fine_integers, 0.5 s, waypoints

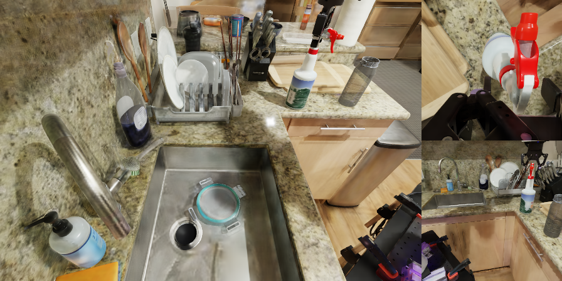R 684 -152 427, -1 0 -100, -34 94 0, 62. Camera 281 604 673, 58 -43 -69, -58 -81 1
68440,-15207,42705,5433,-30874,-49,6228

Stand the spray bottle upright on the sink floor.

68411,-15291,42713,5419,-30911,58,2186
